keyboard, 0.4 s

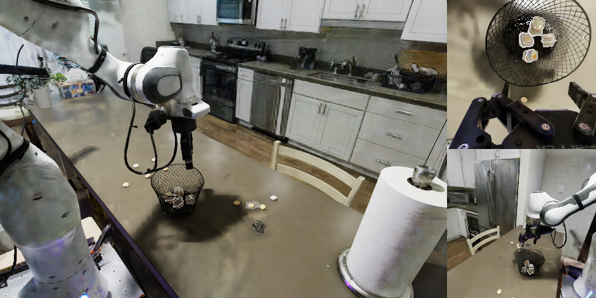R -94 416 686, 10 99 -1, -11 2 99, 89. Camera 590, 2 47 88, 100 -4 0

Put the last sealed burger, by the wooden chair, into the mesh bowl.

> f1 x1
